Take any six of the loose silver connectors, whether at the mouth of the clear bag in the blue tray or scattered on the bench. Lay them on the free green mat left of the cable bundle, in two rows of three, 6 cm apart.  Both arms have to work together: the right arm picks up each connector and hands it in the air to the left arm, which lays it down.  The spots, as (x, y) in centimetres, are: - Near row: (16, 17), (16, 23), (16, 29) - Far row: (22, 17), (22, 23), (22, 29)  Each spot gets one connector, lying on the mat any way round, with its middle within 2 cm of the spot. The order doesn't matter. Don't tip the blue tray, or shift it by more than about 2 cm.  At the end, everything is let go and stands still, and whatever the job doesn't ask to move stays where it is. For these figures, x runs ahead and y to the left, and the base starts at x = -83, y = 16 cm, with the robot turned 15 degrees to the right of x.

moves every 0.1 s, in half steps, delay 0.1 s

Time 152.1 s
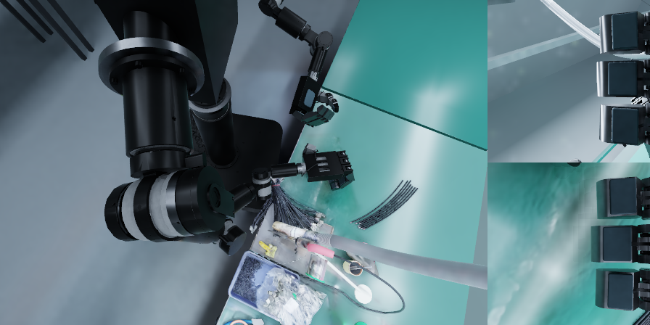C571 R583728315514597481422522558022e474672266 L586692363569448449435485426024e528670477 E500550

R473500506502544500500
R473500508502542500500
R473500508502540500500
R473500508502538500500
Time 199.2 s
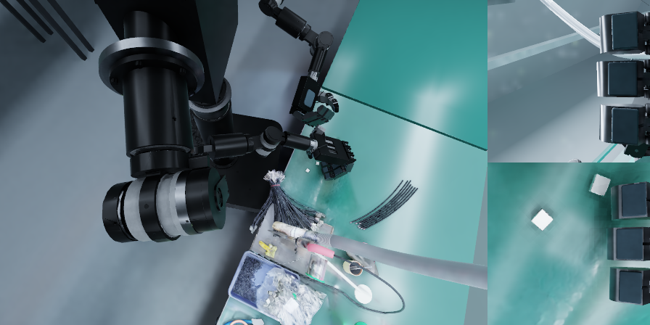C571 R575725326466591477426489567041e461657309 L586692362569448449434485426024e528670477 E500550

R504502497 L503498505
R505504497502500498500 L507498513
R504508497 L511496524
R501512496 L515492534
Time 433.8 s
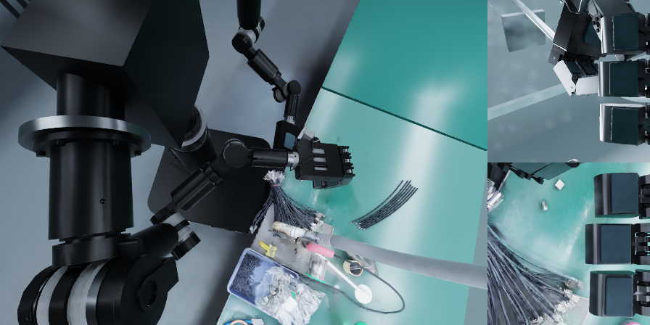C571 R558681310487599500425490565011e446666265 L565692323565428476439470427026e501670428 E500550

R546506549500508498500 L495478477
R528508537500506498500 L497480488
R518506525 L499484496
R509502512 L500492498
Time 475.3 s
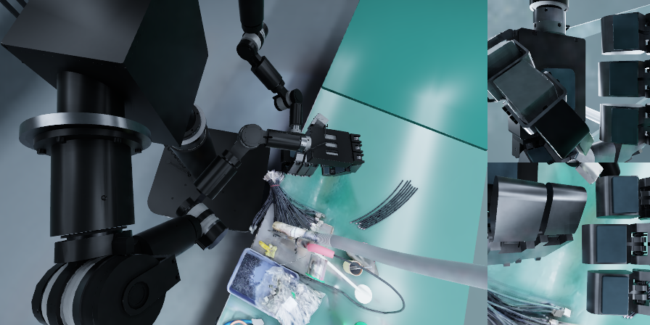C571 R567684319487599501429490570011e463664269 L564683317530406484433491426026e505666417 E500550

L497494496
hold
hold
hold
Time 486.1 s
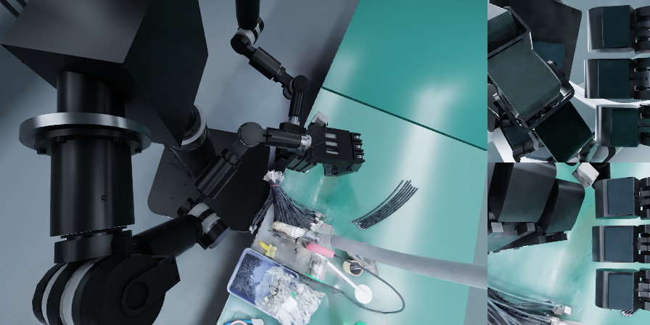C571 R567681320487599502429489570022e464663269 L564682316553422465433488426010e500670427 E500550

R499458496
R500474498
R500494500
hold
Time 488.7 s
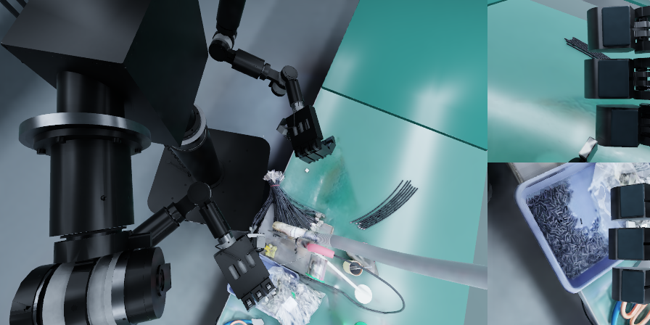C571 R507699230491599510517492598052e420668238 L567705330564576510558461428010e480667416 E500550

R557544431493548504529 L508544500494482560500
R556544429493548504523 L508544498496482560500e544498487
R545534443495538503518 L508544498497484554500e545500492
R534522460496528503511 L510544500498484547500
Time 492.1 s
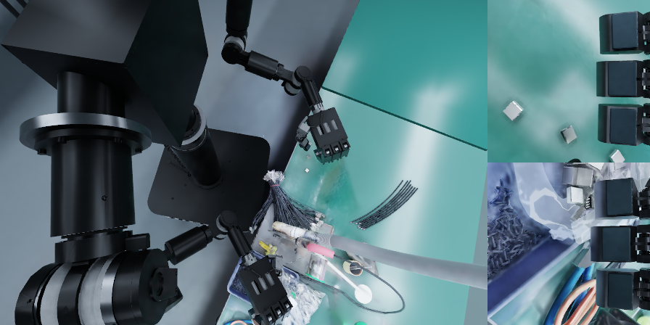C571 R519721204488595470516532593024e435672231 L569714332502599512583505444023e491667414 E500550

R500518498
R500508500
hold
hold
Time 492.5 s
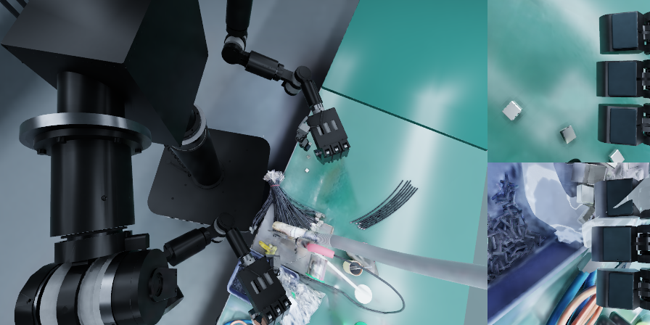C571 R519724203487594468513534593024e435672231 L569714332502599512583505444023e491667414 E500550

hold
R500502500
R498502500500500498500
R498502500
R500504502
R500504500
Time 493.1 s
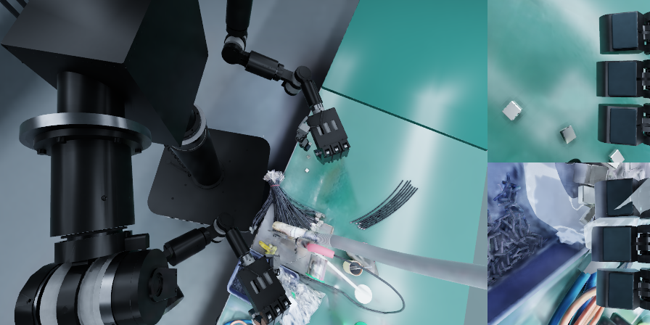C571 R519724203488594468513534593024e436672231 L569714332502599512583505444023e491667414 E500550

R500504500
hold
R500502500
R500504500
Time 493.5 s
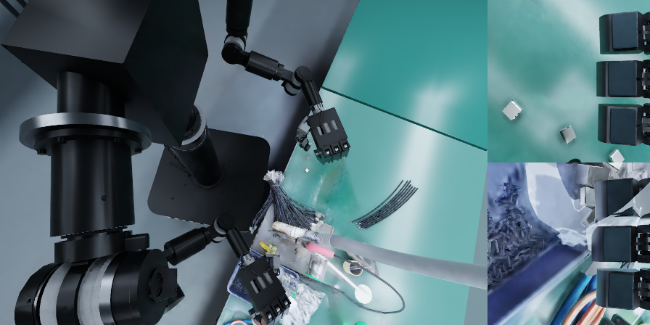C571 R519725203488594468513534593024e436672232 L569714332502599512583505444023e491667414 E500550

R500504500
R500504500
R500500500
R500500500
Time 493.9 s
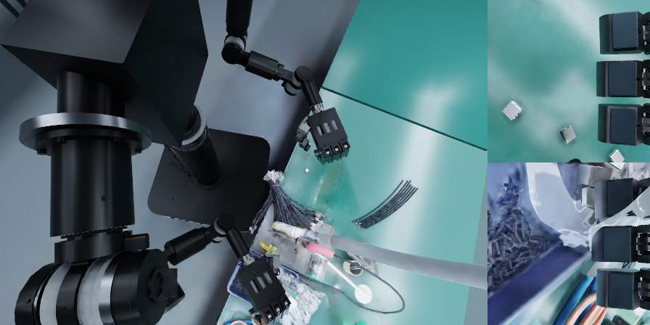C571 R519725203489594468513534593024e437672232 L569714332502599512583505444023e491667414 E500550

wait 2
R495500507500508500500
R492500512500518500500
R493500516500522500500
R493500518500522500500
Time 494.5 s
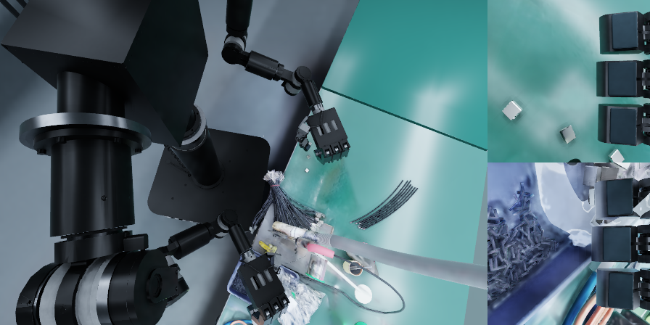C571 R518726205486594469521534592024e440672237 L569714332502599512583505444023e491667414 E500550

R492500518502520500500
R491500516502520500500
R496502509500512500500
R498504509500510500500
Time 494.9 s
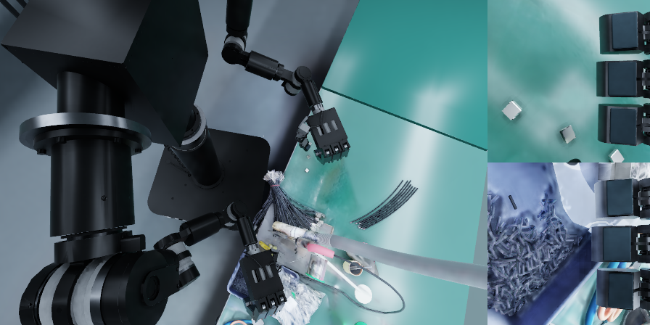C571 R516726208481594472534533588024e447672246 L569714332502599512583505444023e491667414 E500550

R494506509500514500500
R494504509500512500500
R496502509500512498500
R494504509500512498500
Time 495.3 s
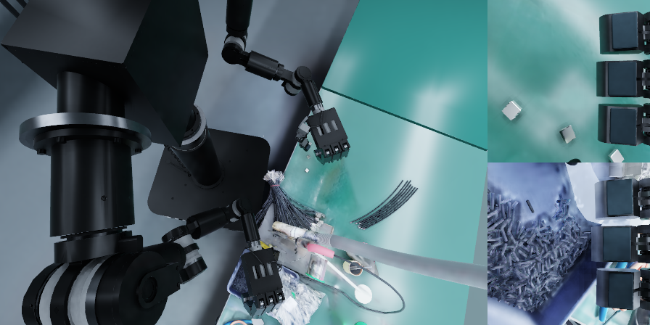C571 R515727210478594473542534584024e453671251 L569714332502599512583505444023e491667414 E500550

R494502509500510500500
R495500507500510500500
R497500505500508500500
R497500507500508500500
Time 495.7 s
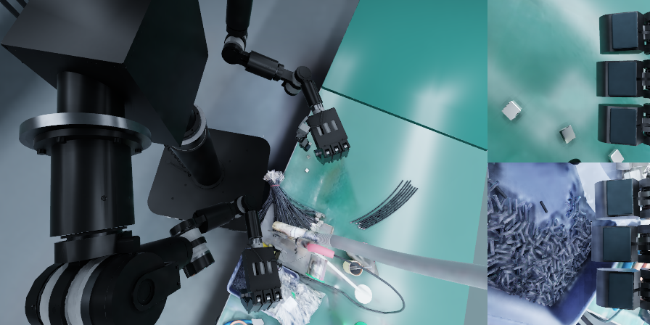C571 R514727211477594475549534580024e458669255 L569714332502599512583505444023e491667414 E500550

R497500507500508500500
R497500507500506500500
R497500505500506500500
R497500505
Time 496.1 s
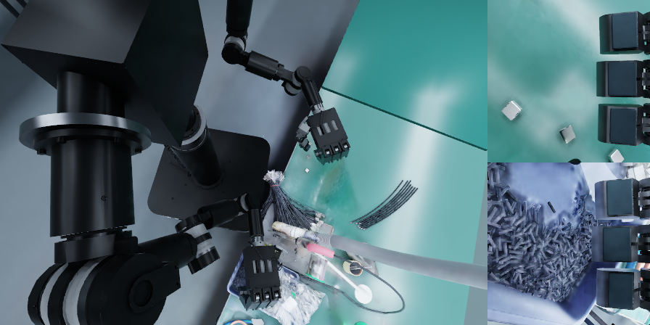C571 R513727212476594476553533578024e462668258 L569714332502599512583505444023e491667414 E500550

R498500502500504500500
R498500502500504500500
R497500505500506502500
R497500505500506500500
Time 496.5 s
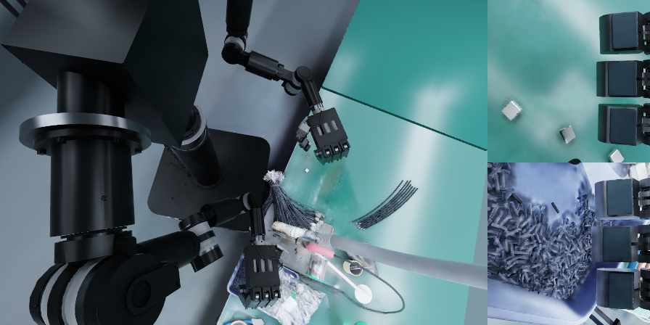C571 R513727213475594477556533576024e464666259 L569714332502599512583505444023e491667414 E500550

R497500505500506500500
R497498505500506500500
R497498505500506500500
R499500504500506500500
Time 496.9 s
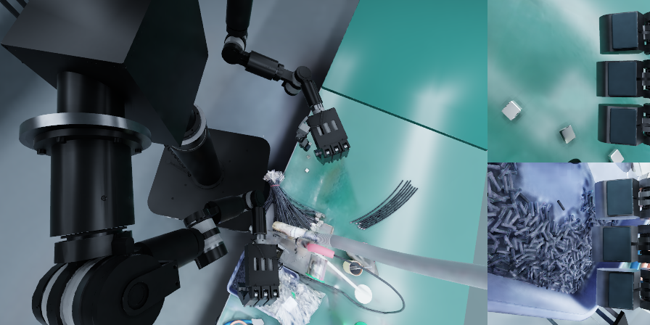C571 R512727214474594478559533573024e468665261 L569714332502599512583505444023e491667414 E500550

R497500505
Re498500500
hold
hold
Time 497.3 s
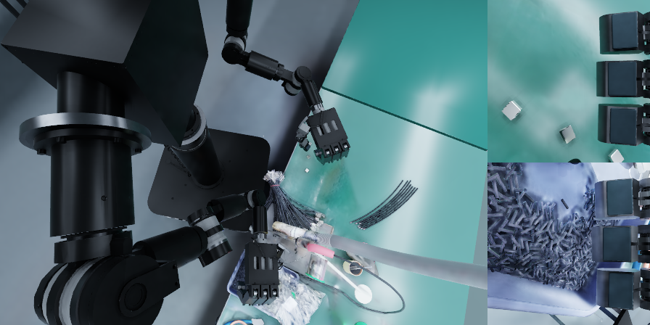C571 R512727214474594478561534572024e470664262 L569714332502599512583505444023e491667414 E500550

hold
hold
hold
hold
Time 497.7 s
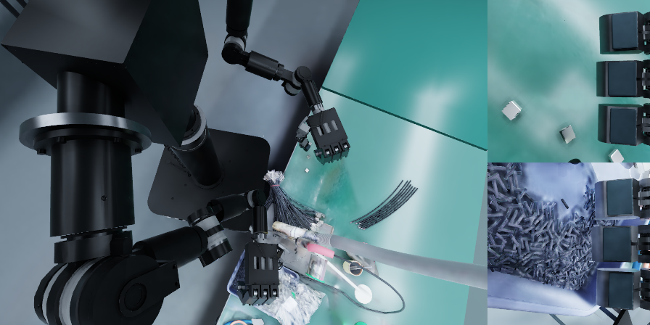C571 R512727214474594479561534572024e470664262 L569714332502599512583505444023e491667414 E500550

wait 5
R500496500
R500490500
R506482501505498497500
R511476502511498492500
R523476501525494481500
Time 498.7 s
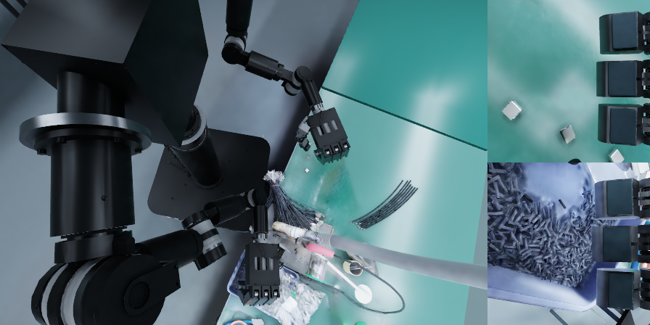C571 R513724215475595483561529574024e463667258 L569714332502599512583505444023e491667414 E500550

R536480505537492474500
R533484503532492477500
R523488503523494485500
R513494501512498491500
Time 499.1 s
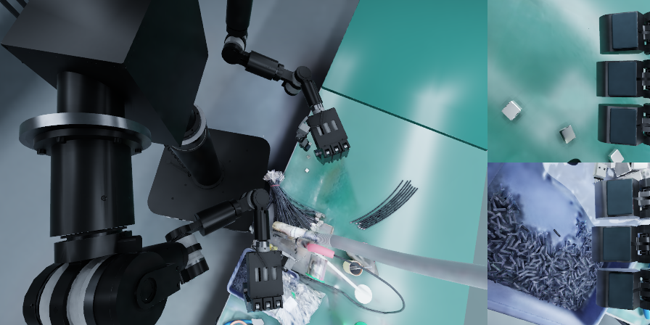C571 R518721216489599503559504580024e454670251 L569714332502599512583505444023e491667414 E500550

hold
hold
hold
hold
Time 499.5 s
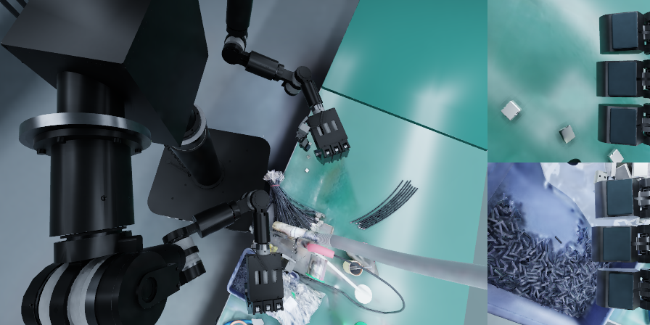C571 R519720216492599507559499581024e452671249 L569714332502599512583505444023e491667414 E500550

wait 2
R500494490491494508518
R500490480485490515518
R501484467474482524534
R499480457466476532530
R500478453464476532537
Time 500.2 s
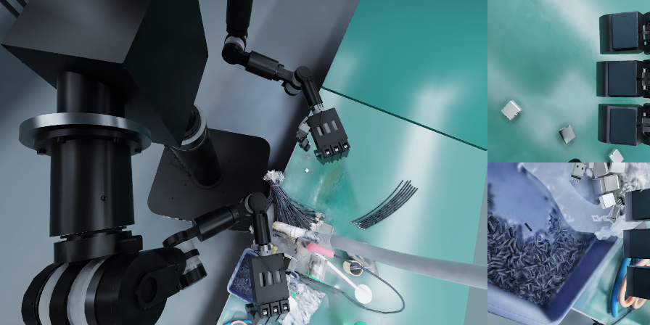C571 R519718211478597491549520585068e452671246 L569714332502599512583505444023e491667414 E500550

R502478453464474532529
R501494465472482522518
R500508480484490512509
R500512492493496506500
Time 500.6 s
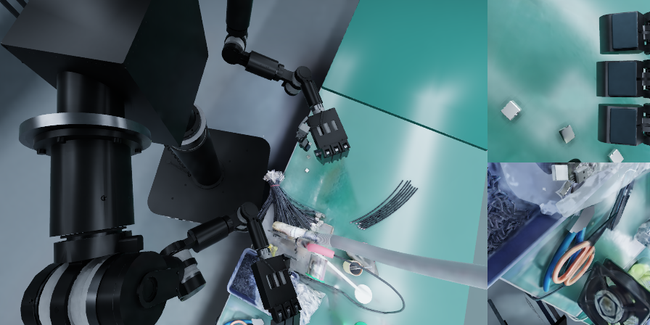C571 R519715202462585465529547583110e451672240 L569714332502599512583505444023e491667414 E500550

R500516498
R500510500
hold
hold
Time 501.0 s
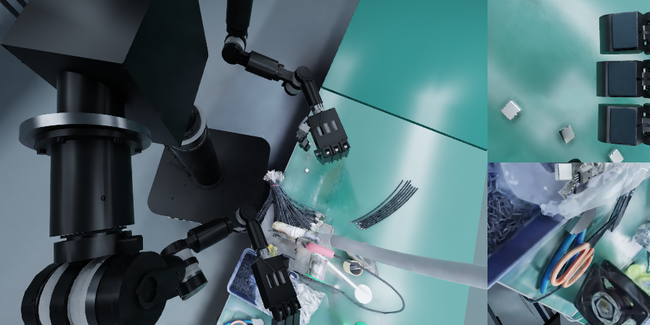C571 R519718201461584462527550582110e452672240 L569714332502599512583505444023e491667414 E500550

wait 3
R498502500500498502500
hold
R500502500
R500504500
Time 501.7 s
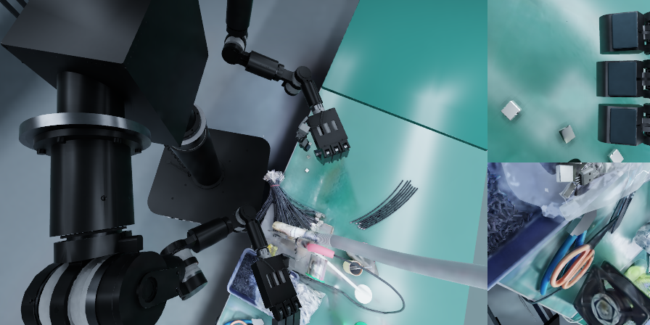C571 R519718202461584462527549583110e451672240 L569714332502599512583505444023e491667414 E500550

R500504500
hold
hold
hold
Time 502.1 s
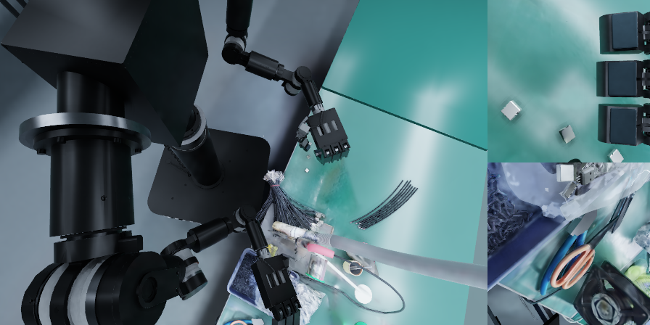C571 R519718201461584462527550583110e451672240 L569714332502599512583505444023e491667414 E500550

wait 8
R496500501
R493500504
R491500504
R491500504
R494500501
R494500501
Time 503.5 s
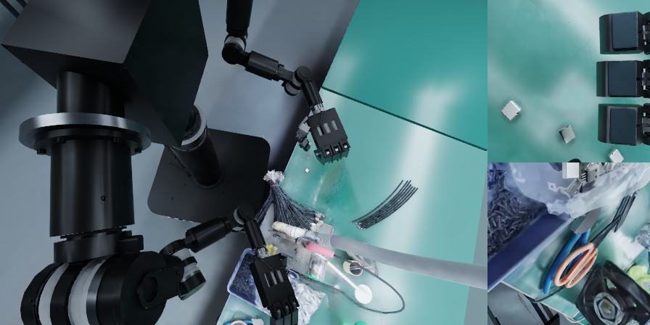C571 R517719202462584462526549583110e450672240 L569714332502599512583505444023e491667414 E500550

R493500504
R493500504
R494500501
R494500499
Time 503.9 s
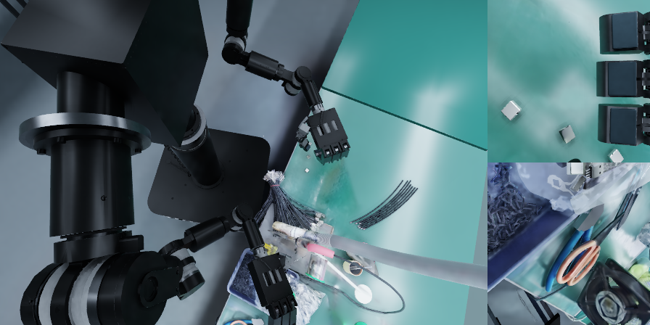C571 R516719203462584462526549583110e449672240 L569714332502599512583505444023e491667414 E500550

R494500501
R494500501
R494500499
R494500499
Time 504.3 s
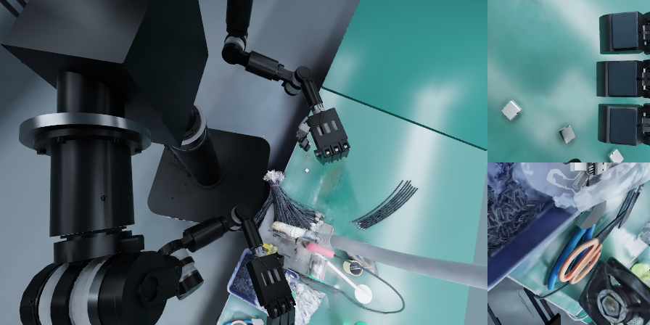C571 R515719203462584462526549583110e448672240 L569714332502599512583505444023e491667414 E500550

R494498501
R494498501
hold
R496500501
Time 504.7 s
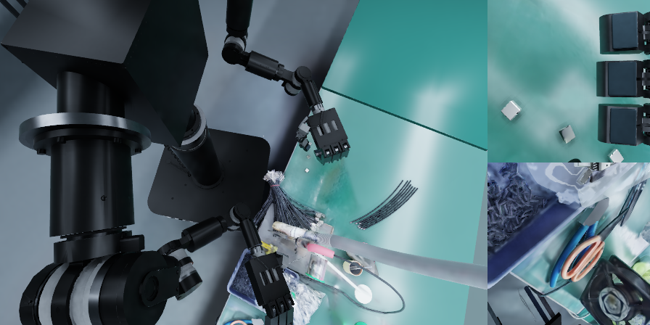C571 R514719203462584462526549583110e448672240 L569714332502599512583505444023e491667414 E500550

R496500501
R494500499
R494500499
hold
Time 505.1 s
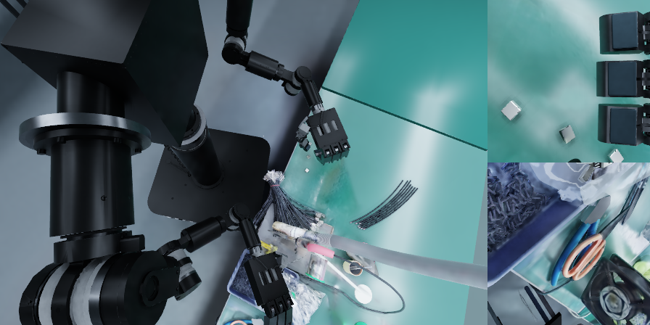C571 R513719203462584462526549583110e447672240 L569714332502599512583505444023e491667414 E500550

hold
hold
hold
hold
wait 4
